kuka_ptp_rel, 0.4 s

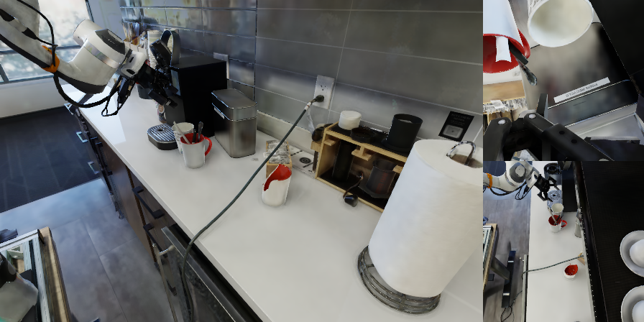R joints 60 6 -30 -119 -57 146 109, 621 278 230, 69 -18 -70, 49 83 27, 88. Camera 249 -579 530, 53 66 -54, 78 -62 0

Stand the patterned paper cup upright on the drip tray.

PTP_REL {A1 2.04, A2 0.93, A3 2.56, A4 -4.05, A5 -7.50, A6 -2.26, A7 0.52}
